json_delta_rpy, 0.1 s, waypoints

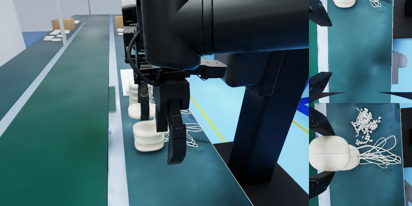R 359 137 127, 0 0 -100, 5 100 0, 88. L 340 390 175, 1 3 -100, 1 100 3, 108. Camera 438 744 492, -17 -87 -47, -98 19 1

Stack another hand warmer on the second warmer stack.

{"right": {"position": {"x": 2.6, "y": 10.3, "z": -10.4}, "rotation": {"roll": 0.2, "pitch": 0.1, "yaw": 0.2}, "grip": 0.69}, "left": {"position": {"x": -0.2, "y": 0.3, "z": 0.1}, "rotation": {"roll": -0.3, "pitch": 0.1, "yaw": 0.1}}}
